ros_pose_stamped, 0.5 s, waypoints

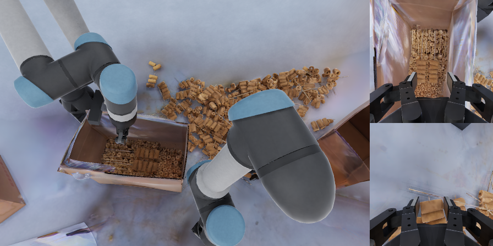R 260 -387 51, -35 25 -90, -29 89 36, 39. L -1 6 390, -10 14 -98, 79 61 1, 49. Camera -98 -337 1107, 31 28 -91, 67 -74 0
right_pose: {position: {x: 0.2598, y: -0.3869, z: 0.0515}, orientation: {x: 0.178, y: -0.959, z: -0.157, w: 0.152}}
right_gripper: {position: 0.0389}
left_pose: {position: {x: -0.0011, y: 0.0056, z: 0.3899}, orientation: {x: -0.441, y: -0.893, z: -0.041, w: 0.078}}
left_gripper: {position: 0.0492}

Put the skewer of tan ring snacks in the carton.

right_pose: {position: {x: 0.2520, y: -0.3928, z: 0.0556}, orientation: {x: 0.176, y: -0.961, z: -0.147, w: 0.151}}
right_gripper: {position: 0.0387}
left_pose: {position: {x: -0.0011, y: 0.0055, z: 0.3901}, orientation: {x: -0.441, y: -0.893, z: -0.042, w: 0.078}}
left_gripper: {position: 0.0493}
